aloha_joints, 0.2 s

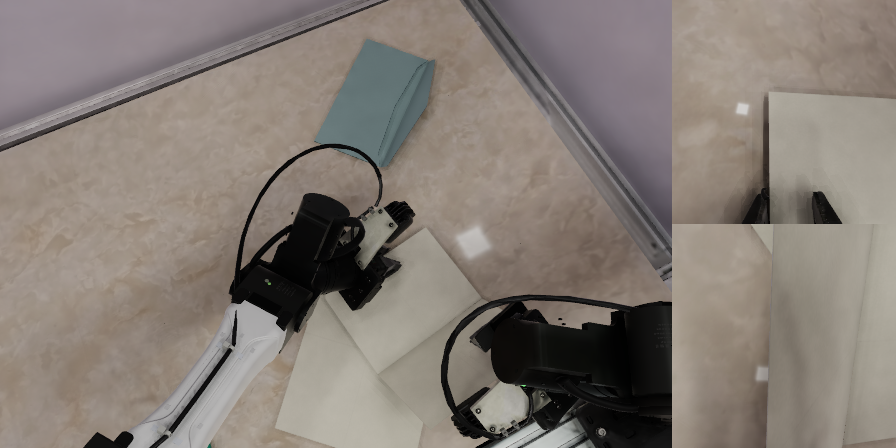R joints 59 63 39 -49 6 -45, 130 -221 89, 23 19 -96, 94 20 26, 80. L joints -53 156 127 -18 29 13, 322 -178 16, -3 -77 -64, -98 -10 18, 26. Camera 147 1 766, 32 -17 -93, -45 -90 1
[-0.927, 2.718, 2.222, -0.321, 0.505, 0.233, 0.27, 1.030, 1.107, 0.688, -0.855, 0.099, -0.789, 0.84]

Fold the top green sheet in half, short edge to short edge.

[-0.916, 2.711, 2.209, -0.301, 0.479, 0.225, 0.26, 0.993, 1.053, 0.578, -0.642, 0.158, -0.839, 0.81]
